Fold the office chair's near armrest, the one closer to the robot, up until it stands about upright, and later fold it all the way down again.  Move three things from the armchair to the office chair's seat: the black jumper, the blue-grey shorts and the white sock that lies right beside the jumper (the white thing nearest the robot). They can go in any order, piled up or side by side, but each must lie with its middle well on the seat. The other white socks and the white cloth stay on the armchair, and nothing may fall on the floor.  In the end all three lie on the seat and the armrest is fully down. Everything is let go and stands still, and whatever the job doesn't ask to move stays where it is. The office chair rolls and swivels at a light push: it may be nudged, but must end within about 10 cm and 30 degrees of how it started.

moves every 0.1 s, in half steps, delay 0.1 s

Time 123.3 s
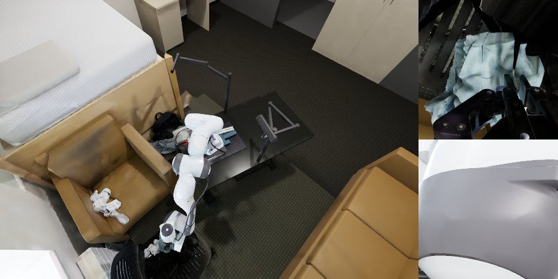C559 R432892267490598486470483406012e476756359

R506538489
R504540489
R504540489
R503538492
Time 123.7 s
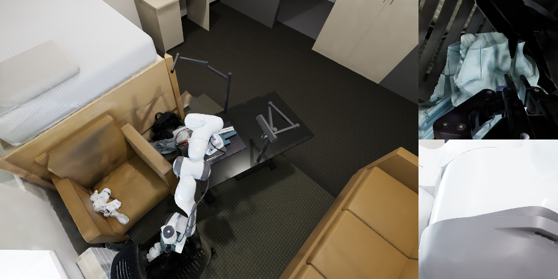C559 R432900266490598486470483406012e475765359

R505536491
R505522496
R503510497
hold
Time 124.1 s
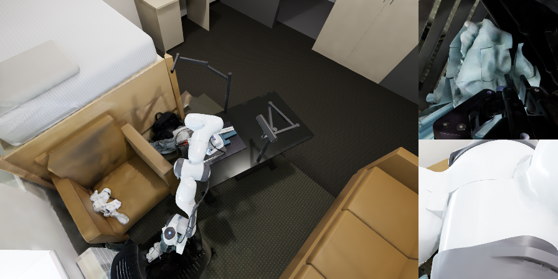C559 R433905264490598485470483406012e475770360

hold
hold
hold
hold
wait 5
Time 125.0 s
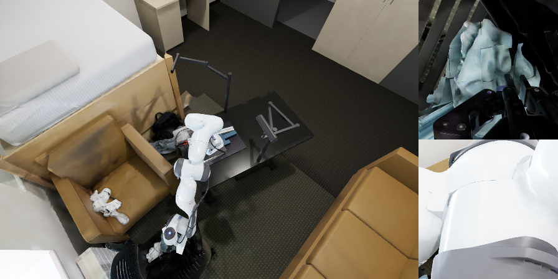C559 R433905264490598486470483406012e475771360

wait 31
R500500500500500500528
R500500500500500500528
R500500500500500500528
R500498500500500500519
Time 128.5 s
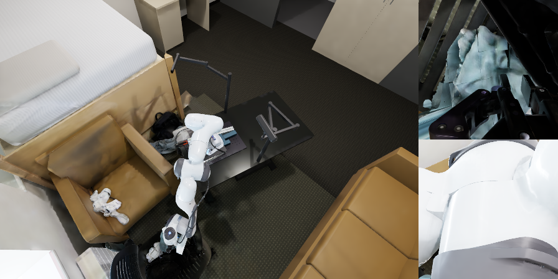C559 R433905265490598486470483406030e475771360

R500498500500500500510
hold
hold
hold
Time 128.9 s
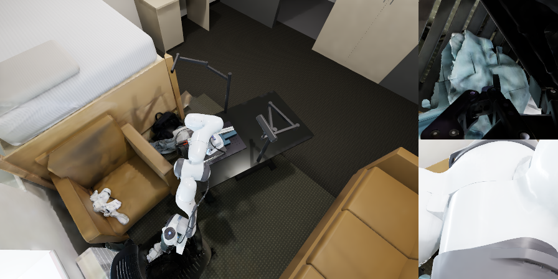C559 R433905264490598486470483406041e475771360

hold
hold
hold
hold
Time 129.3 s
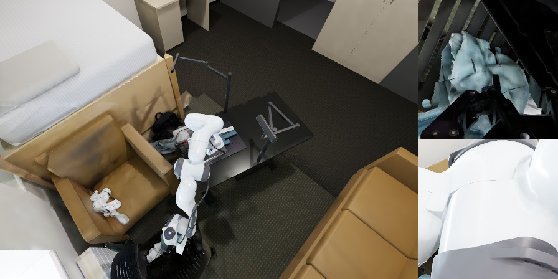C559 R433905265490598486470483406041e475770360

hold
hold
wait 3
R500476500
R500454500
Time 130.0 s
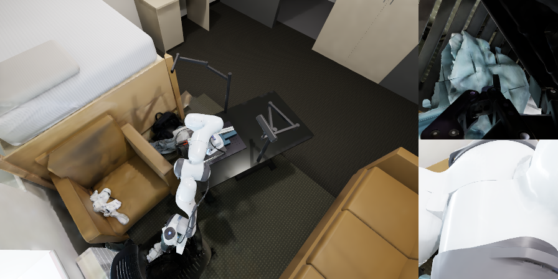C559 R433904265490598486470483406041e475768360

R498408501500500500514
R500384504500500500514
R484374509501496502520
R469380514502492504511
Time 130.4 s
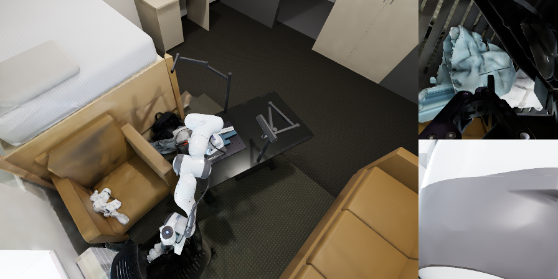C559 R432885264490598485471483406053e476753360

R438398519502476514512
R424408521503460521505
R414418523502456523507
R407420522502458523500
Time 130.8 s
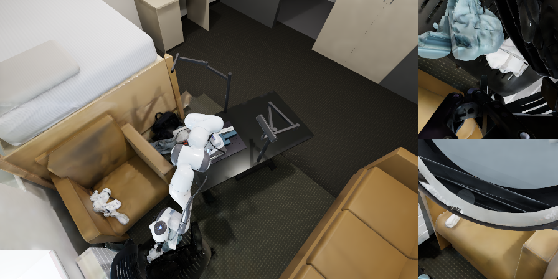C559 R420863267482597484494482402067e475735364

R402418522503458525506
R404418521504456523500
R407418522504456523507
R404416521502458523500
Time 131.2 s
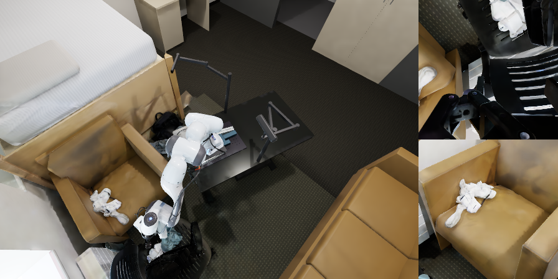C559 R399845272472593478528486405074e469725370

R412422518501460522506
R418426517502460519500
R428438515503466516500
R440448512502474514500
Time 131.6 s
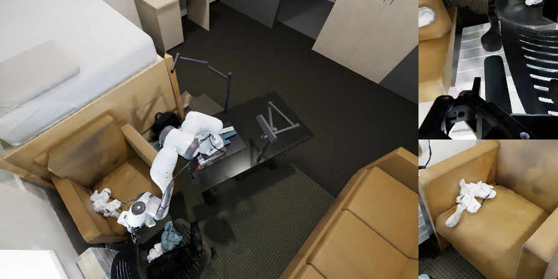C559 R380829276465589471557495418081e461718377

R465468505500480511500
R474478501499486507500
R486490502499494503500
R496496500
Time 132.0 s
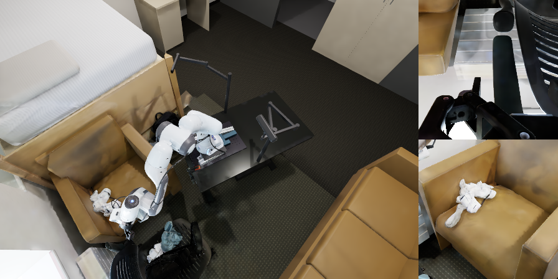C559 R372822278463587466567500426081e457715382

R503500497
hold
hold
hold
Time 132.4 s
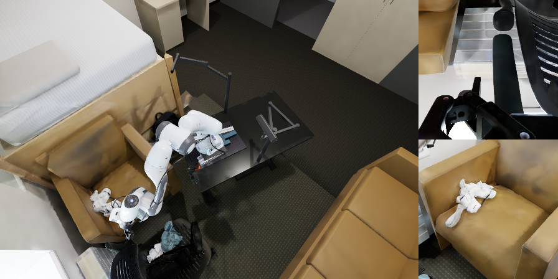C559 R372822278463587466567499426081e456715382

hold
hold
R482500480499500503500
R466500463497500503500
R448502442496500506500
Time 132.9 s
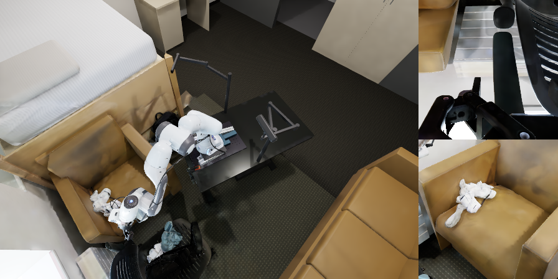C559 R369821274462586465567500426081e455719380

R441502437494500507500
R442500434494500507500
R443500438494500507500
R458500451495498504500
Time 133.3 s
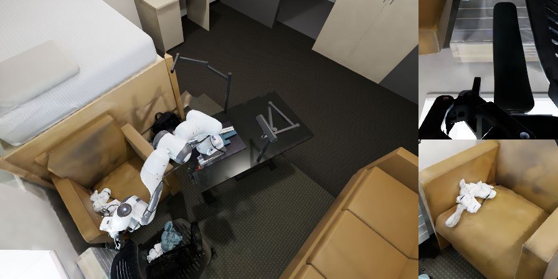C559 R359821263458583463567500426081e451731376

R470500463
R485500482498500501460
R495498494500500500460
R504500498500500500460
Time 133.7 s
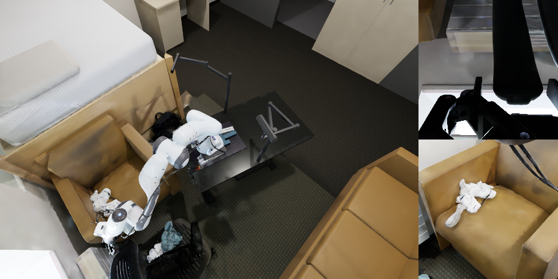C559 R353822257457581461567500426068e447741374

R502498499500500500460
R502498499500500500460
R504500498500500500460
R504500498500500500460
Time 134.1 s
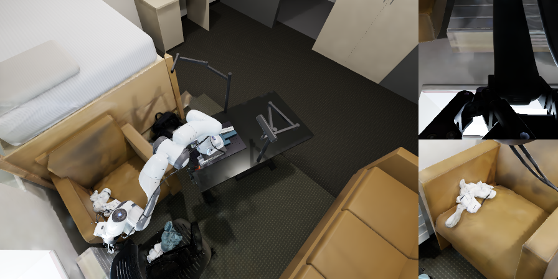C559 R353821258456581461567501426050e447741374

R504500498500500500460
R504500498500500500460
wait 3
R504500498
R523502516505500491490
R542504534512500483490
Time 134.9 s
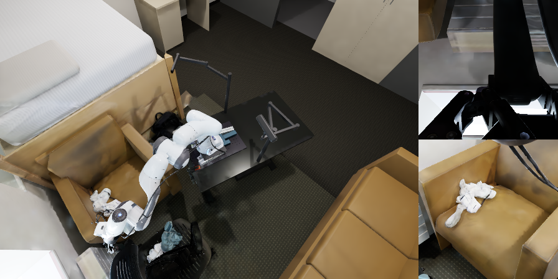C559 R353821258457582462567501426050e448738374

R562510551519498478490
R566514554519498478490
R571522556517498479490
R574530561519498478490
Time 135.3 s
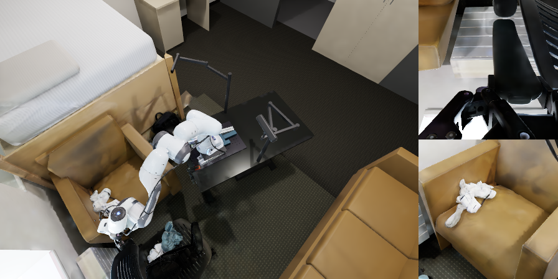C559 R366824269470592474566500425051e450728377

R573544564516498482490
R573554564515498484490
R567568562512498488490
R565574556510498489490
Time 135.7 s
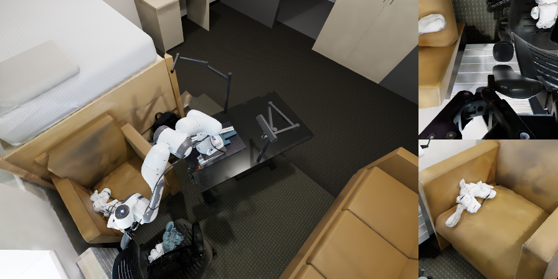C559 R378832281480596483567501426051e453721380

R558584551507500490490
R552588542506500493490
R543588531
R536588526503500497490
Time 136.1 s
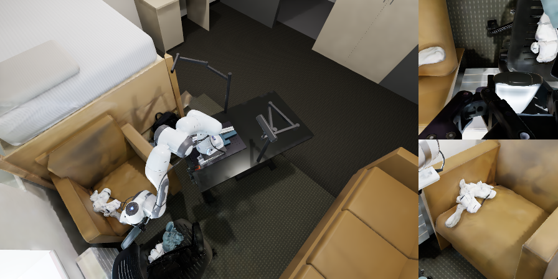C559 R389849291486598488567501426051e453721380

R526584519
R520582515
R513572509
R509564505
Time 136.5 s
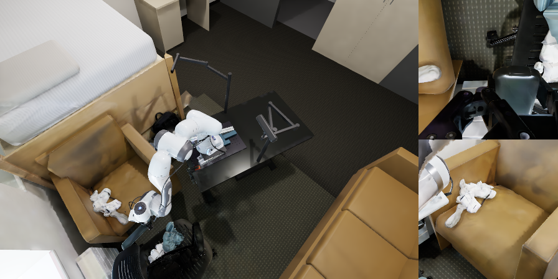C559 R395866295487598489567500426051e452727376

R503534501
R499510498
hold
hold
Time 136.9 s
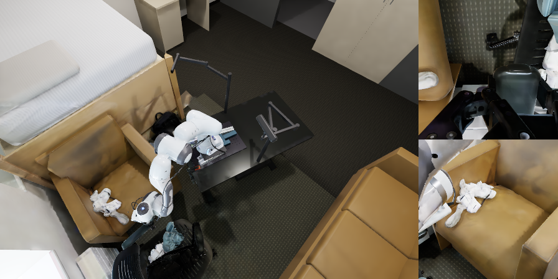C559 R396872296487598489567500426050e452732375

R499502498
R499508498
R499514498
R499518498
R500500500
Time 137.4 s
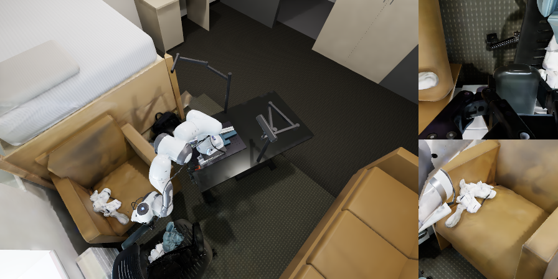C559 R395872296487599489567501426050e451732375

R500500500
hold
hold
R501500502500500500530
R501500502500500500530
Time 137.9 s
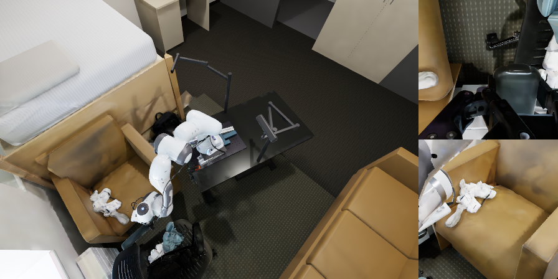C559 R395872296487599489567501426050e451732374

R501500502500500500530
R499500503500500500522
R498502501500500500513
hold
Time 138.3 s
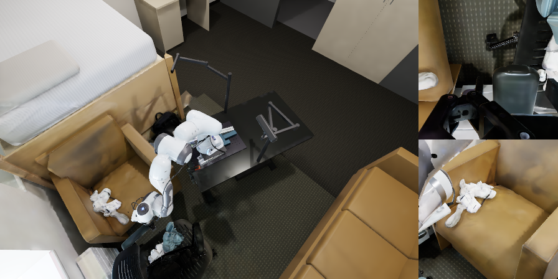C559 R396872296487599489567500426080e452732375

hold
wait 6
R502478504
R505456506
R512414521
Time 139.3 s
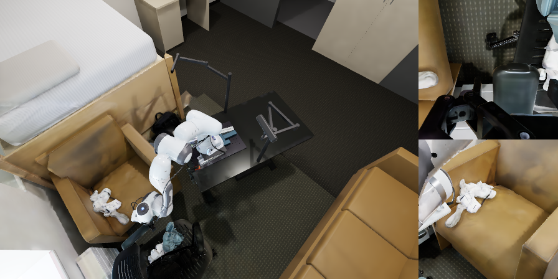C559 R396870296487598488567500426079e452729376

R517390534
R520386563
R519398586
R515418596
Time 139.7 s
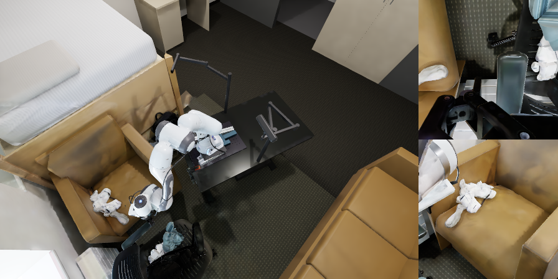C559 R398849304487599489567500426079e457712385

R514424590
R514438575
R513448562
R508466542
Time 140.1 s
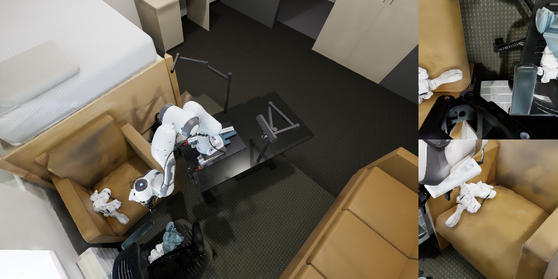C559 R400834320487598488567500426079e462697399

R506476532
R503488516
R501496508
hold
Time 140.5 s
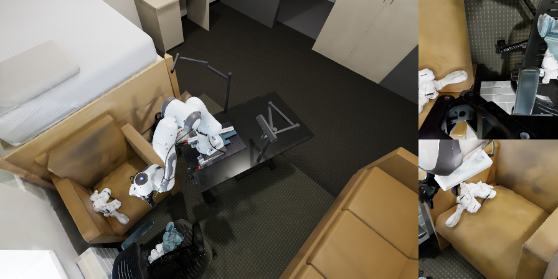C559 R401830325487598488567500426079e465693404

hold
hold
hold
hold
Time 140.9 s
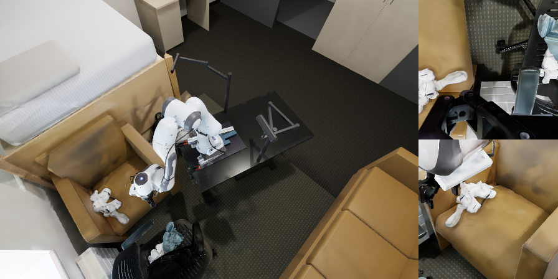C559 R401830326487599489567500426079e465693404

hold
hold
hold
hold
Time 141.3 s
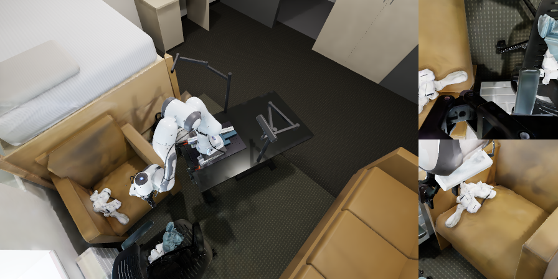C559 R401830326487599489567500426079e465693404

hold
hold
hold
hold
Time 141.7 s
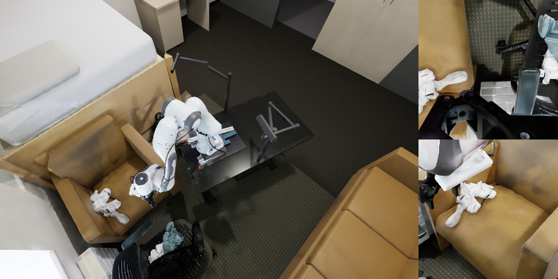C559 R401830326487599489567500426079e465693404

done
